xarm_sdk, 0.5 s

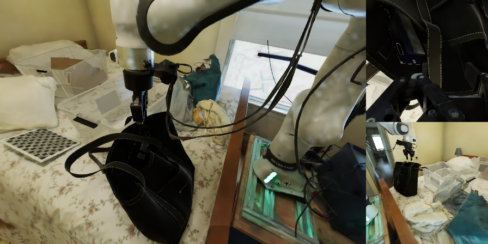R 483 269 362, -4 9 -100, -50 86 9, 53. Camera 217 557 669, 31 -72 -62, -89 -44 6
arm.set_servo_cartesian([483.0, 268.8, 362.4, 174.6, 0.8, -149.8])
arm.set_gripper_position(512)

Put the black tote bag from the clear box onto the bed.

finish()
